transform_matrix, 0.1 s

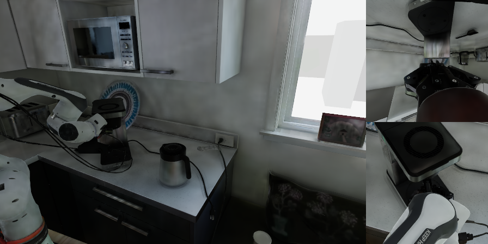R 512 56 229, 87 28 -41, -31 95 0, 13. Camera -311 -723 696, 86 35 -37, 37 -93 -2
matrix: -0.384 -0.312 0.869 0.512 -0.131 0.950 0.284 0.056 -0.914 -0.005 -0.406 0.229; gripper: 0.013

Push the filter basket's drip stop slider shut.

matrix: -0.422 -0.188 0.887 0.504 -0.079 0.982 0.171 0.065 -0.903 0.002 -0.430 0.222; gripper: 0.000
